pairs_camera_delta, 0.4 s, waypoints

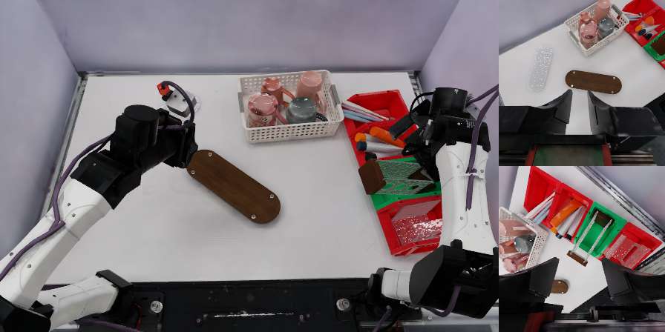R 380 -32 871, 29 0 96, 61 77 -18, 91. L -137 -52 826, 42 -40 81, 88 41 -25, 35. Camera 946, 0 -52 -86

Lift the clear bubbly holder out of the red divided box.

R: position x=+35 y=+103 z=+13 rotation rx=-1.9 ry=+4.9 rz=+19.8 grip=+1 | L: position x=+0 y=+0 z=+0 rotation rx=-0.1 ry=+0.0 rz=+0.0 grip=+1
